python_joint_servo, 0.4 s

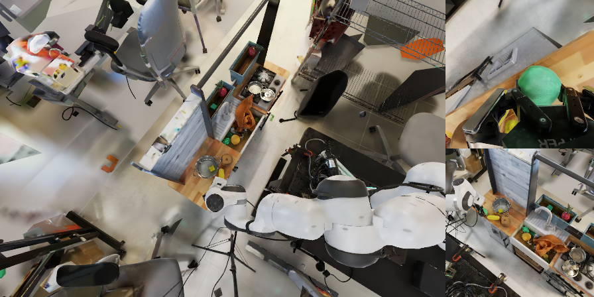R joints 40 69 -13 -82 3 152 65, 613 316 132, 13 -12 -98, 53 85 -3, 58. Camera 558 315 1152, 14 -22 -96, -85 -53 0
arm.servo_j([0.701, 1.196, -0.226, -1.439, 0.049, 2.658, 1.139])
arm.gripper.move(0.058)

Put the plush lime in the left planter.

arm.servo_j([0.720, 1.119, -0.233, -1.515, 0.048, 2.653, 1.133])
arm.gripper.move(0.017)
